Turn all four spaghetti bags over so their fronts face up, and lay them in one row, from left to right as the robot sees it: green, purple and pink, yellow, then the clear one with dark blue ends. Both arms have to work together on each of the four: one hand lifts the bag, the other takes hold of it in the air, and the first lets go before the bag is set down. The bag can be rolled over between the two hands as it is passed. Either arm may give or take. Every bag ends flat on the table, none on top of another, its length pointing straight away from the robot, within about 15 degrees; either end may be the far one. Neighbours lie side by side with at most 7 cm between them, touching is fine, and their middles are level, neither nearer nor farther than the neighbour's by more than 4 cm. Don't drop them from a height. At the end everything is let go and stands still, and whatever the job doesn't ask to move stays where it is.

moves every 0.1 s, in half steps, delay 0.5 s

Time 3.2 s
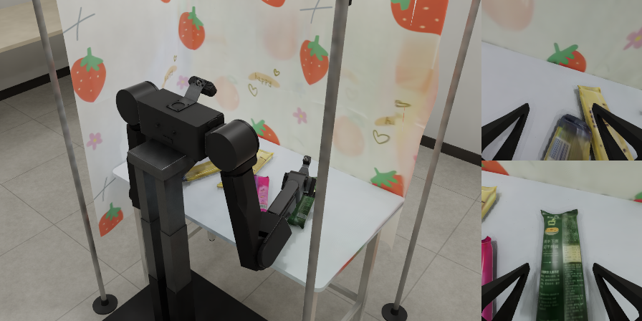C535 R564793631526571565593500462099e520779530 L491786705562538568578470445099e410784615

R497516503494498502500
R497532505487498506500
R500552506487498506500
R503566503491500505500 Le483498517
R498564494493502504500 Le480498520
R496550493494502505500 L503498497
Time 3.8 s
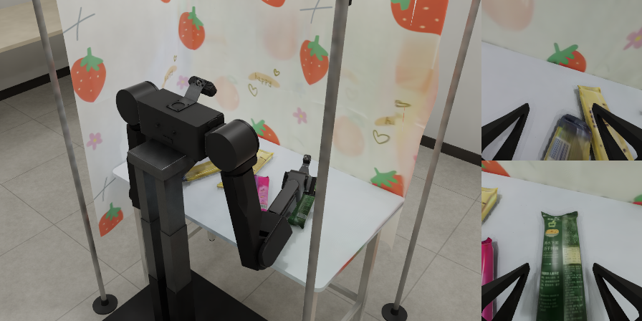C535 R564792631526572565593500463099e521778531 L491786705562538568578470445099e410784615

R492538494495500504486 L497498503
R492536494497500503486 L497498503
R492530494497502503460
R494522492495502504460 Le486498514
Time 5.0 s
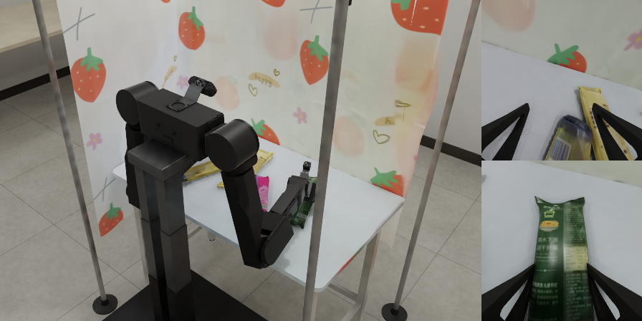C535 R565802633524575562594499465074e523778532 L490786706562538569578470446099e407784619

R495350525537490510490 Le489498512
R497336537549490508490 L506490492499508493500e479496515
R491340545553488510490 L510480487501518486500
R476358546551486514490 L512458477502524475500
R469368547551486517490 L516446460498532467500
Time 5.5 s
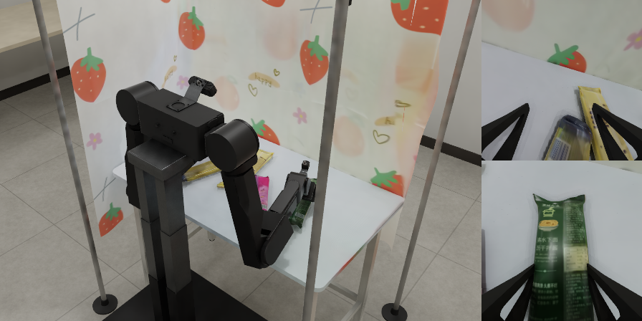C535 R560797631515579559594507467074e523778533 L491786705562538569578470446099e407784619

R465374551552488519490 L515434456498534467500
R460376552554488520490e493508548 L513426460500532469500
R460384549554486520490e492508549 L519424458500532466500
R459394545551484517490 L524428457500534466500
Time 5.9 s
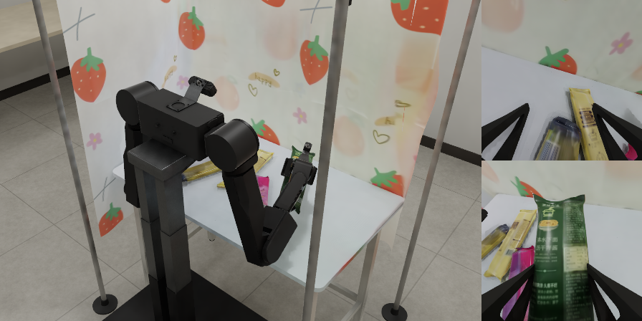C535 R556776637501563578594525478074e525778535 L495782702572531562569462439099e404783621

R455406549551484523490 L526440457500534466500
R458418549549484524490 L530446459500536466500
R459426548548484525490 L537456461497536466500
R456432547548484525490 L537466463497534469500
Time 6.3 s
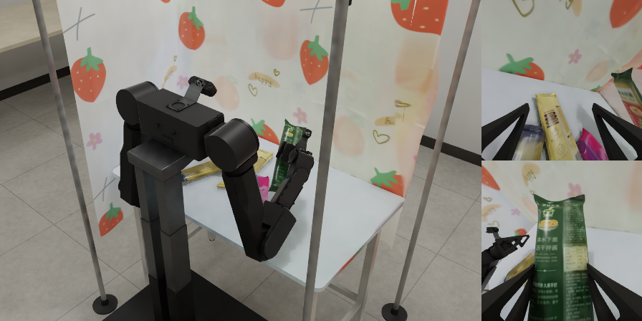C535 R548757646484535592590544498074e523780541 L500767691591510539538446425099e399782624

R455438549549484527490 L539476462497536469500
R455444549549482527490 L540480461496536467500
R461454546545482525490e498494557 L537490469495534470500
R467458541543484524490e511492553 L534496472497534471500
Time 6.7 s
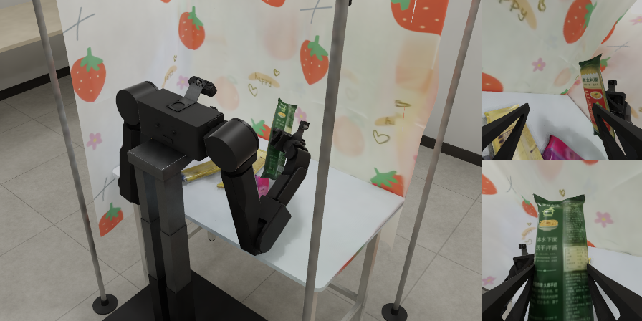C535 R540743654471501596581554524074e519781550 L505752679598483513500440420099e399781629

R476470528531486515490 L531504484494524481500
R487476522522492513490 L529508497494514490500
R493472511515496508490 L514506501495506497500
R497470505510498505490e513496512 L514506501
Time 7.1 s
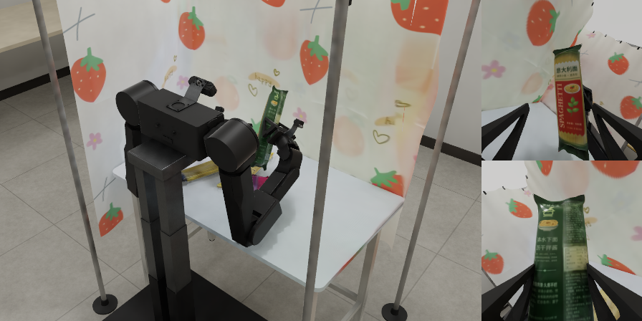C535 R531734662464465587567555550074e514782560 L511743669589457487463445425099e405781637

R500466500508500501490e516494507 L510500502
R500470497507498496490 L508498504
R505470493507500496490 L508498504
R506468495509500498490 L507498502
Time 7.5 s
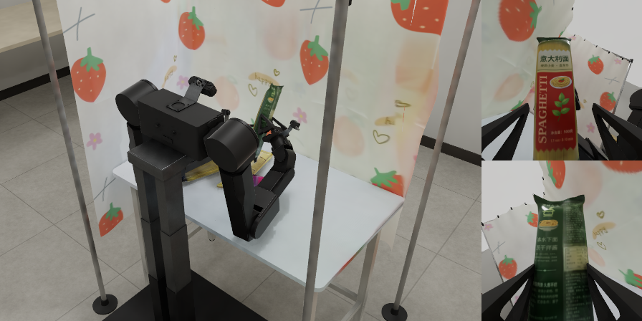C535 R526733667462449577557553563074e515782565 L514743665580445474445451433099e411780643

R503472495509502498490 L507498502
R502482496 L506500500
R500492497 L504500499
hold
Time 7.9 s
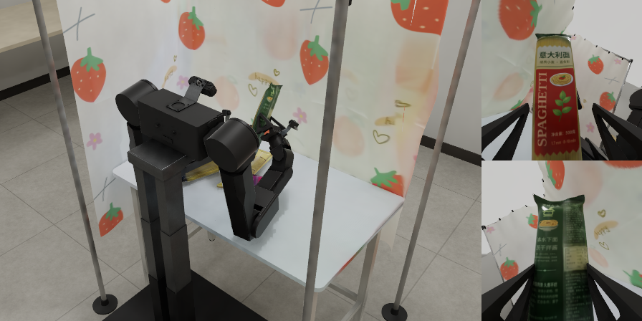C535 R526733668463447576555553564074e515781566 L514743665580445474445451433099e412780644

hold
hold
hold
hold
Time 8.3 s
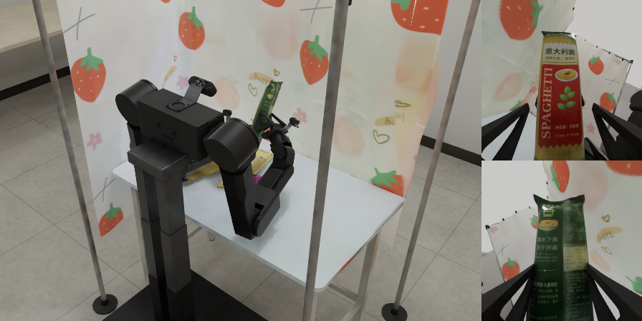C535 R526730668462445575556551566074e516781567 L515743665580445475444450433099e413780643

L527502477
L554506452
L552502453
Re524496488 L528498474
Re524496488 L507504496503500500460
R493506501496496495490 L500506503501500502460
L498506507501498502460
L495504504503498500460
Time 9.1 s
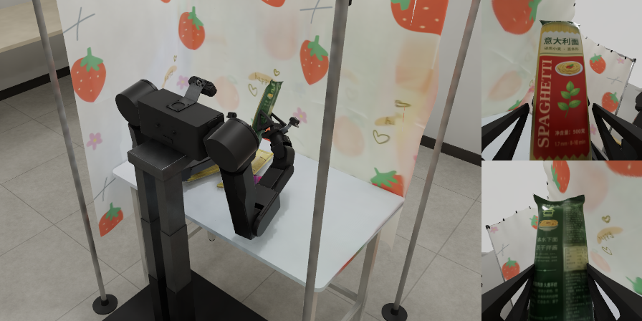C535 R526729667462445574556551566074e517781567 L523742658578443475443450435099e418781640

L494502502503498500460
L496502501503500500460
R501502502500500503527 L497502500
R500502500500500503527 L496502501
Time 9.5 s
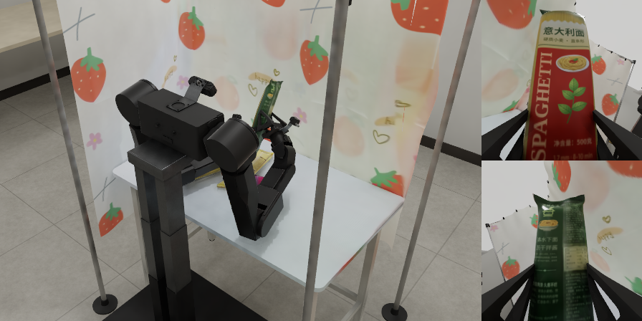C535 R526729667461446574557550566074e519780565 L524743658579444475443449435074e421782638

R500504500498500501524
R498510501497500500506 L496494501
R498510501 L496494498
R498512501 L496494498
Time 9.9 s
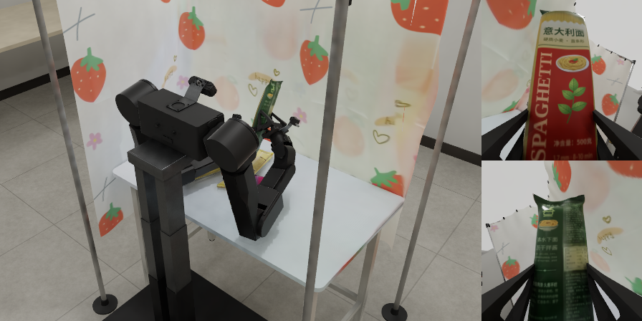C535 R526729667462445574557550566075e520780566 L524743658579443475443450435074e421782638

R500510503 L497494500
R518508485 L488498508
R540506466 L480500514
R551508455 L466512528502494512490
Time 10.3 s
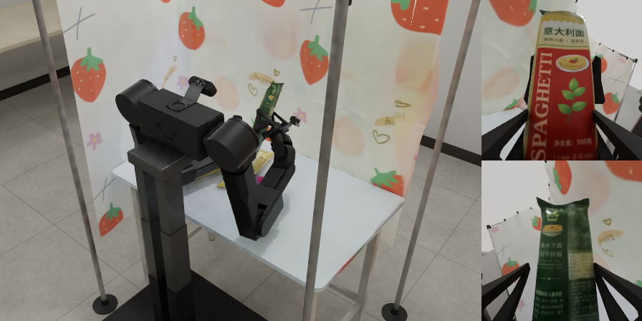C535 R526728667462444574557549566098e520780566 L525745658580445475444449435074e421782638

R552510453 L459522535504490520490
R535504457496504495500 L445532544507482530490
R520506462492504494500 L442548546506478542490
R506510466487506490500 L435550547509476545490
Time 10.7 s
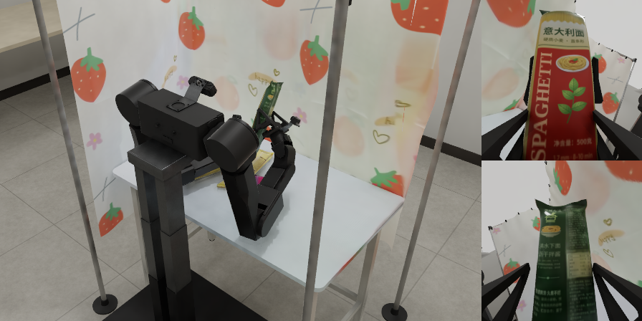C535 R527727666462443573555550567098e521780565 L524744658579445474444450434074e419782639

R500516469484508487500 L431546548512476542490
R492514472483510483500 L429540552512476542490
R489514475481508484500 L430536554511476543490
R488514473484508484500 L432528552512476542490
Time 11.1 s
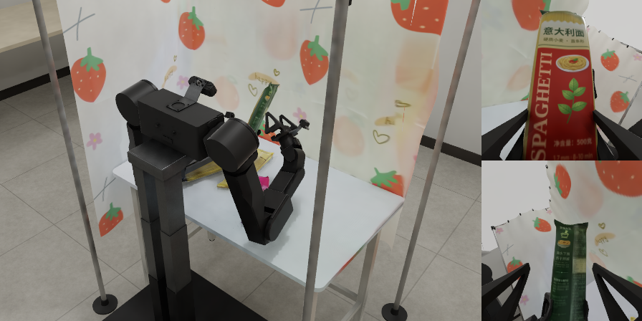C535 R534728659461446575557550566098e526779557 L516752667592465482464441428074e407780640

R489516475483508483500 L432522550512478542490
R491520477483508486500 L432520552512478542490
R488520476483508483500 L430520554512476542490
R488524476481508484500 L429524555511476543490
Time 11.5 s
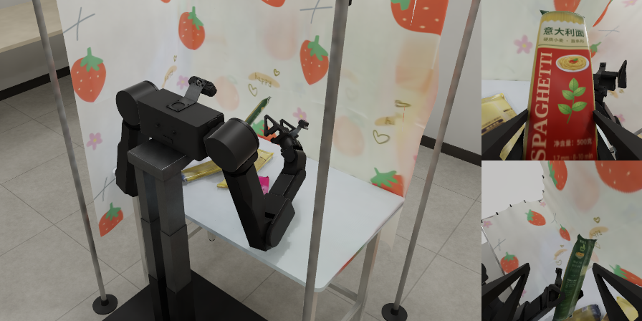C535 R533730656460457581562552558098e527779552 L505763676600494495493438422074e393778638

R488524476481508484500 L427526556511478543490
R488526476481508484500 L425528560511478543490
R486526478483508486500 L422534563511476543490
R483528477481506484500 L424536562512476545490
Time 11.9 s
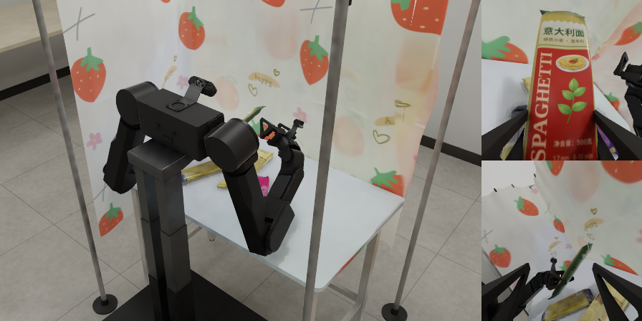C535 R530733654460472587570552549098e526779546 L492771687596527512525447419074e383774638

R483530477481506484500 L427536559509476545490
R485532476481506484500 L444542545508478543490
R484536475483506486500 L457552533508478543490
R487538472483506486500 L484560519502486527490
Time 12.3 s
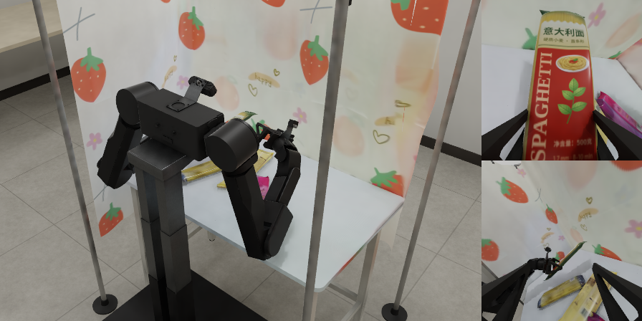C535 R527737651462487592577550539098e525779542 L478777698579554529553465422074e377770642

R490540472480506486500 L503562513502494512490
R490540472480504486500 L502562512501496504490
R488540473480504486500 L503566503
R488544473480506486500 L502550499494496500490
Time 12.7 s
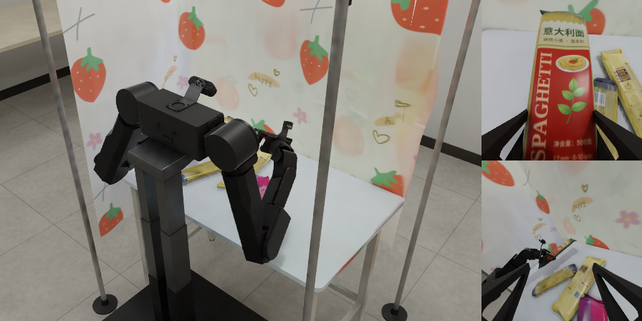C535 R525743648467503594585545528098e524779537 L462789708547575546574496433074e375768645

R487544472481506487500 L497540497496496501490
R485546470481504487500 L497526497497496500526
R488548471480504486500 L499518496497496500526
R490550472480506486500 L499490496497498500523
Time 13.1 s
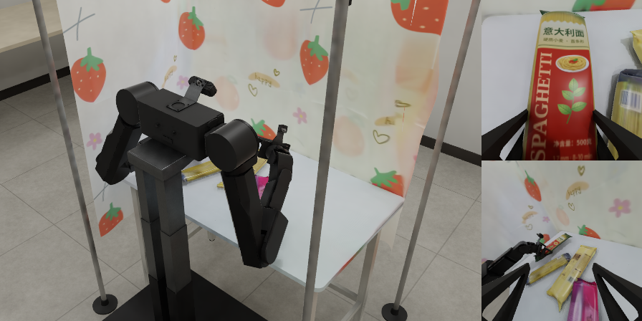C535 R524750644473519594590539518098e522779532 L463798710542576549575501434074e376768645

R488550471481506487500 L498470494496498501505
R485554470481504487500 L497448497
R487554472478504487500 L498438501500500500500
R490556472478506487500 L501454486503508497500
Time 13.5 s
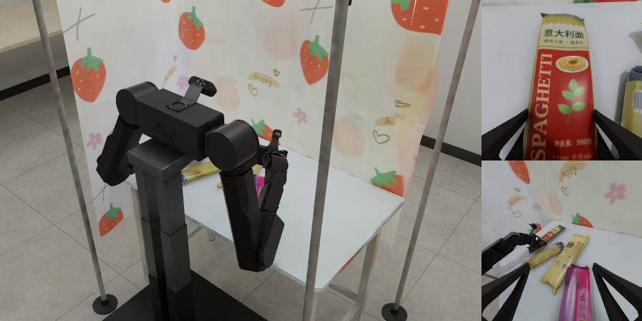C535 R522757641478531593594533511098e520778528 L463801711542576549575501434084e377769645

R488554473481506487500 L500476469505514496500
R484558472481504490500 L497502432502518499500
R484560472481504490500e481494474 L494518403498518501500
R487564472480506488500 L496522390498520501500
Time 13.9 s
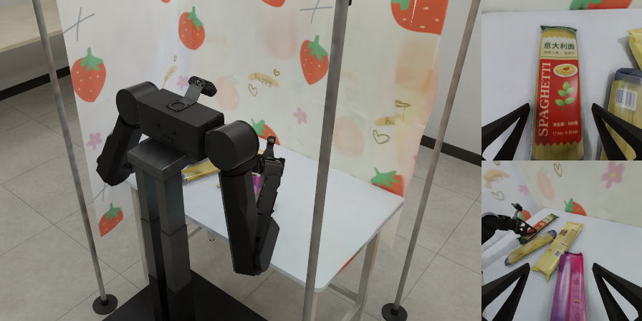C535 R521767637486544589597524503098e516778524 L463795708542577547575500433098e377769644

R482566473480504488500 L505520388499520498500
R485562473479506491500 L503522398497520500500
R486554478479506491500 L504526405497518500500
R486536486485504494500 L501524433497512500500
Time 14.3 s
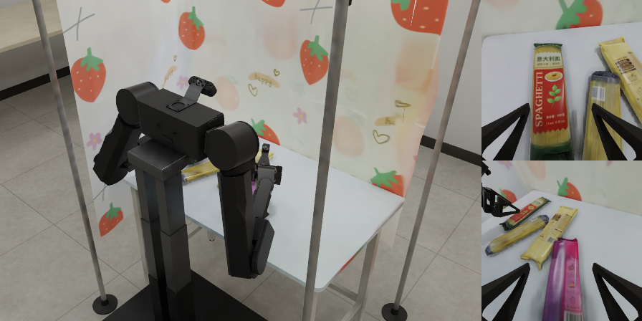C535 R521776633496556583599513496098e513777521 L466787701551572547567500426098e374767643

R485526489489502499500 L498526452493508501500
R492520491493502501500 L498522476494502502500
R492516491 L494522487495498504500
R492514494 L494520490495498504500
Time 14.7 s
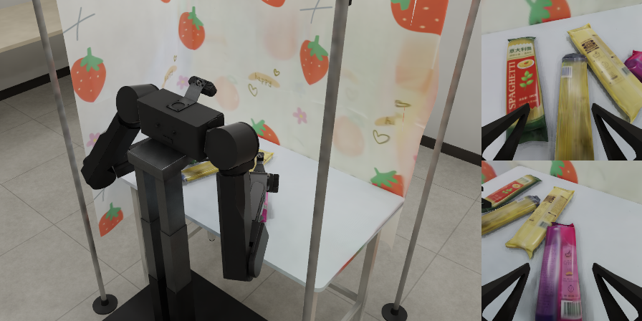C535 R520787629507567574600500490098e510777518 L467788681560569540554502416098e366765635

R492512494 L494520490493498504500
R492512494 L494520490493498504500
R492512494 L494520492495496504500
R495510494 L495518491494498502500
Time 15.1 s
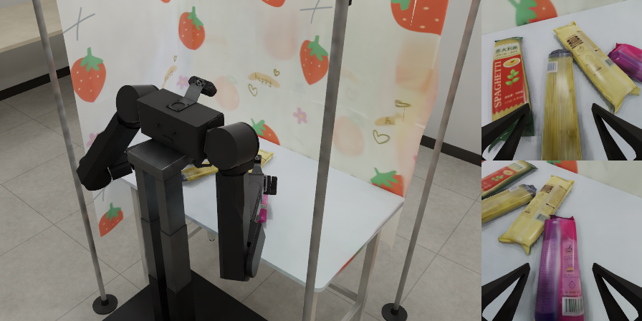C535 R519789628508569572599499490098e508777518 L468788676562569537550501413098e365764632

R499506496 L498512494
L497506500
L497506503e504504492
L497504503
hold
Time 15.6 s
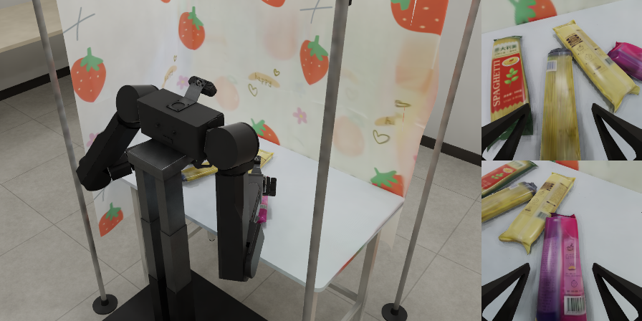C535 R518790627507570571599500490098e507777518 L468789674562569536550501413098e365765631

L498500504
hold
hold
hold
